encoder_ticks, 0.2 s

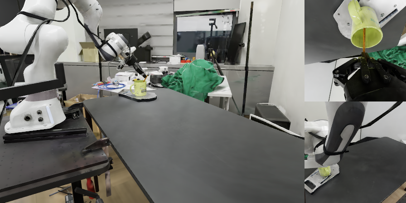R joints 62 38 -31 -108 -43 154 103, 623 324 153, 57 -28 -77, 45 89 0, 7. Camera 13 -941 413, 44 84 -30, 88 -47 -2
2753,2480,1696,816,1556,3796,3225,7

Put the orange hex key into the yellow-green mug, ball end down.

2756,2486,1693,820,1557,3797,3226,0
